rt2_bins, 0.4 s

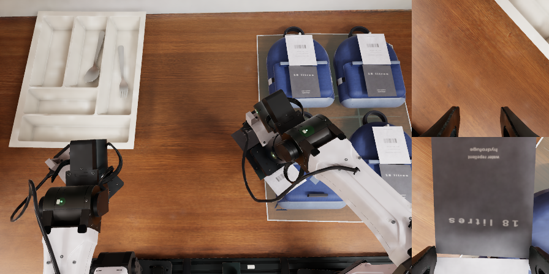R 281 -63 138, 16 13 -98, 59 -80 -1, 73. L 185 313 169, 27 30 -91, 75 -66 1, 33. Camera 59 55 896, 32 3 -95, 5 -100 -2

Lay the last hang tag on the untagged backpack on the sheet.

0 119 95 127 130 123 92 70 128 128 128 128 128 128 167
